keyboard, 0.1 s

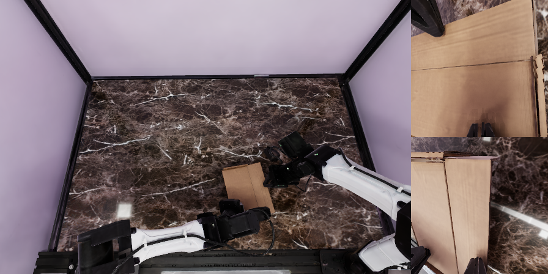R 203 835 210, -49 87 -10, 86 50 12, 2. L 107 844 138, 39 76 51, 17 49 -85, 3. Camera 908, -1 91 42, 100 1 0

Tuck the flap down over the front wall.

R> x1
